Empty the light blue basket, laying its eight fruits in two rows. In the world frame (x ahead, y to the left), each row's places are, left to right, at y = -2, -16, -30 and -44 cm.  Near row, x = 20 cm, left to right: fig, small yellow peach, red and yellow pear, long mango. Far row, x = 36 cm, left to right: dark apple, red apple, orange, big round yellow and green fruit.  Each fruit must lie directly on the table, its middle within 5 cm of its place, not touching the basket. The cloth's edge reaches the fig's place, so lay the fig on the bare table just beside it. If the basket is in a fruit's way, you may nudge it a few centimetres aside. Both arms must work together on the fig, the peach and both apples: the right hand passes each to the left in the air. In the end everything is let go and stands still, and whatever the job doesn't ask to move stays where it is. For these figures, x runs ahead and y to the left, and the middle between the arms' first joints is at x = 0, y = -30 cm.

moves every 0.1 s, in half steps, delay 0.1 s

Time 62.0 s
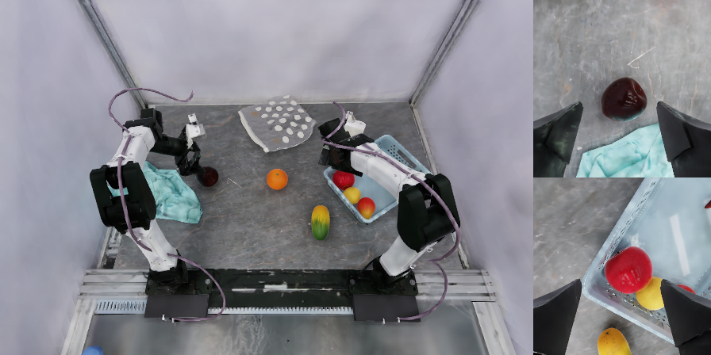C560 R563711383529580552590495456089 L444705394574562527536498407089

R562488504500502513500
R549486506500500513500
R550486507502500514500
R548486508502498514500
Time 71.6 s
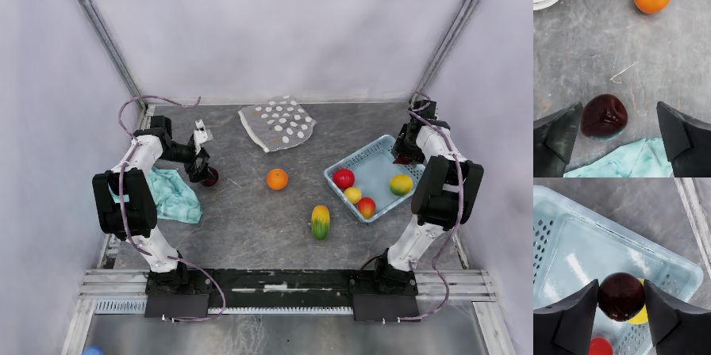C560 R617714392526590537585497447049 L453706388578557526536493407089

R436434482502480528500 L547460502516500482500
R419452474498478529500 L548462504515500480500
R401458474498476534500 L556464496514500478500
R416460482500480529500 L547464497513502481500
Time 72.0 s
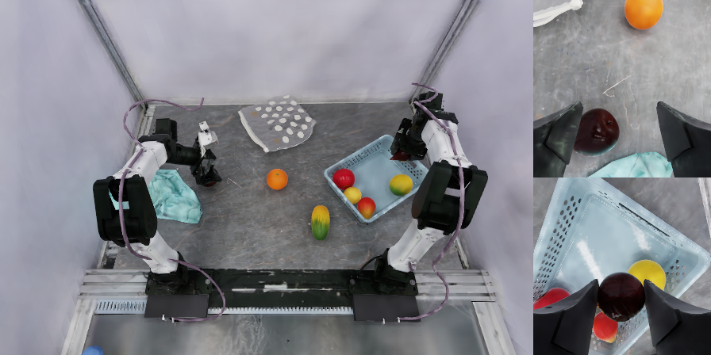C560 R610707389513592537589506454049 L459705386581552527536492407089

R407462486505478529500 L547460502515502480500
R404466484505480529500 L547460502517502479500
R391470481504478531500 L555462494517502479500
R406478480503482530500 L549460497516502482500
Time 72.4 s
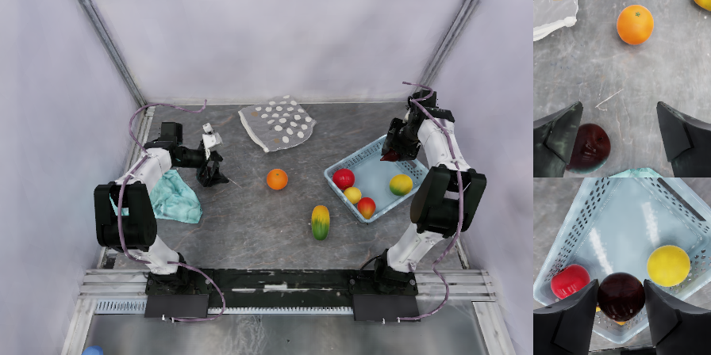C560 R599703388500593538592515463049 L464704384584546527535491407089

R404488475499482531500 L549456501517502481500
R402492471497484535500 L548456504517500479500
R391492470497482537500 L554460497514500478500
R402488475498484532500 L546460498513502481500
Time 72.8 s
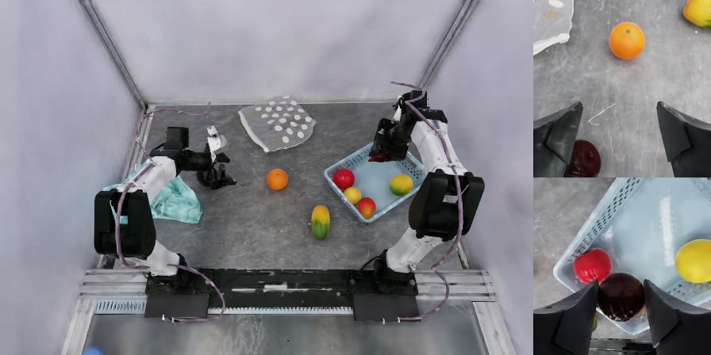C560 R587702386487592537593525472049 L471703381587541528535491407089

R401484474498484534500 L547456500517502479500
R402482475498484534500 L547454502517502479500
R391484470497482537500 L553458495517502479500
R406484474498484532500 L546456498517502481500
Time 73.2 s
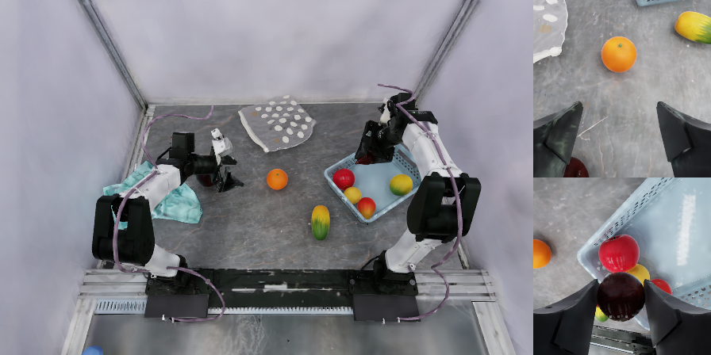C560 R577701384475590535592533479049 L475702380589536529534490407089

R402482475498484534500 L545454501517502481500
R401480478499484536500 L545454501519500480500
R391482474500482538500 L552454498519502480500
R405480481501484535500 L544456499518500483500
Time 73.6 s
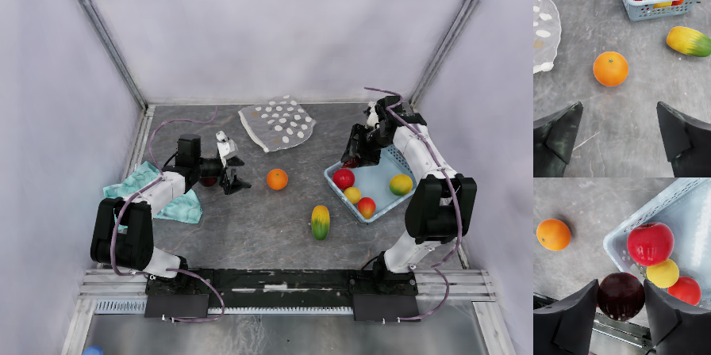C560 R565701380463588531589543486049 L482700378591529529533489406089

R406476483504484536500 L543452502518498483500
R405474485502484537500 L542452504520496482500
R391474481503482539500 L547454502519496480500
R406476483501484535500 L539456504518496483500
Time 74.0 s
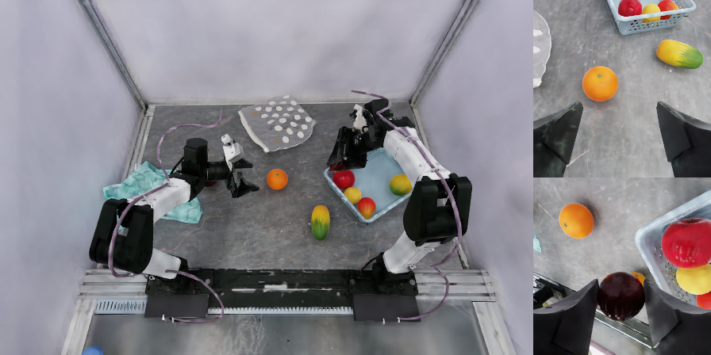C560 R551701377450582526584554494049 L489699374594522526529488405089

R403476482501484535500 L539454508520494482500
R404474484500484538500 L539454508520492482500
R396474481501482539500 L544458504517494481500
R406476480499482536500 L538460506516494483500
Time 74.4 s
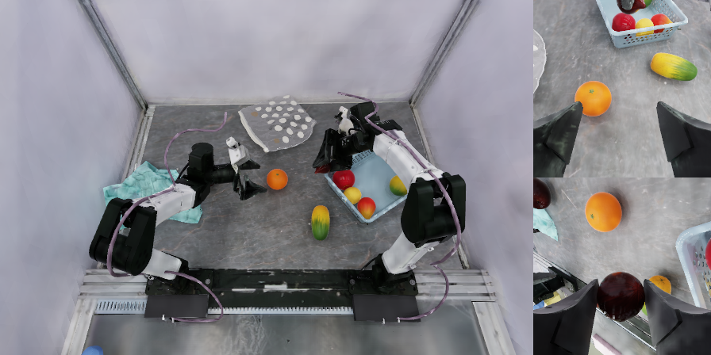C560 R539700375439576522578562500049 L495697372595516526528489405089

R417478484498484534500 L534462511516492483500
R428478488497486530500 L527468511515492484500
R434484487496488529500 L526474508513492485500
R440490486494488525500 L524474509511494486500
